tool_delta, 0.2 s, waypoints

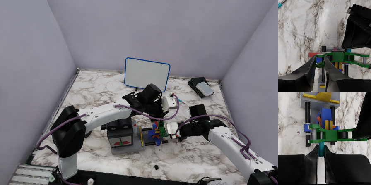R 174 693 301, -78 62 13, -14 -37 92, 10. L 138 653 371, 77 62 12, 15 1 -99, 16. Camera 810, 2 78 63, 100 -3 0

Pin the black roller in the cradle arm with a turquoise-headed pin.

R495497496501502501490 L504501506499499499484
